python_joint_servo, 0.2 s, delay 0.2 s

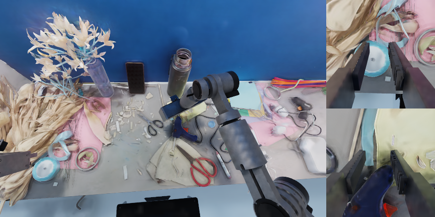R joints 157 -115 -72 -29 -27 81 -10, 562 -81 47, 24 5 -97, 41 -91 5, 28. L joints -109 -83 105 -133 -9 134 -23, 391 411 138, 29 1 -96, 2 -100 -1, 21. Camera 306 22 622, 43 -8 -90, -7 -100 6
right.servo_j([2.743, -2.016, -1.258, -0.508, -0.469, 1.420, -0.181])
right.gripper.move(0.028)
left.servo_j([-1.906, -1.449, 1.841, -2.329, -0.161, 2.338, -0.393])
left.gripper.move(0.021)

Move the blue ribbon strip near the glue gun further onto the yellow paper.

right.servo_j([2.754, -2.022, -1.279, -0.481, -0.443, 1.425, -0.142])
left.gripper.move(0.020)
